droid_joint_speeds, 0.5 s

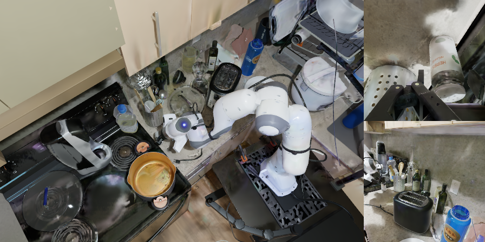R joints 43 23 4 -122 -43 167 55, 441 496 38, 38 21 -90, -49 87 0, 62. Camera -120 665 1344, 40 -22 -89, -47 -88 1

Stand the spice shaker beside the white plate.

[0.01, 0.02, -0.01, 0.01, 0.00, 0.01, 0.01, 0.33]
